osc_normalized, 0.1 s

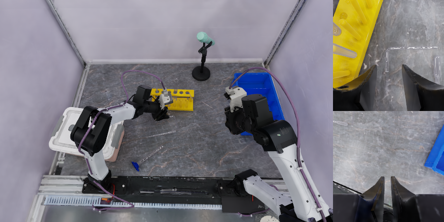R 199 -217 265, 63 30 -71, 42 -91 0, 11. L 355 29 57, 22 -80 -56, -96 -27 0, 36. Camera -154 -13 967, 50 4 -87, 3 -100 -4

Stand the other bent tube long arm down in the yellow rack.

[0.000, 0.000, 0.000, 0.000, 0.000, 0.000, 0.74, 0.002, 0.000, -0.029, 0.003, 0.007, -0.001, 0.29]
